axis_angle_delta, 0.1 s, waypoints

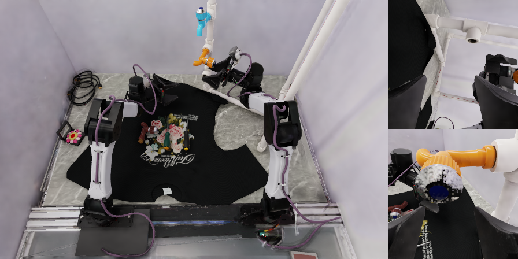R 534 -88 234, 41 91 12, 91 -40 -6, 73. L 539 57 116, 58 -79 -18, 17 -10 98, 73. Camera -190 9 945, 53 -4 -85, -2 -100 3

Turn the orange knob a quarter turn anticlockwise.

right position: 0.0 0.0 0.0; rotation: 0.21 -0.73 -0.65 0.3; gripper: 7.4
left position: 1.2 -4.3 2.2; rotation: -0.64 -0.58 -0.51 7.7; gripper: 7.2
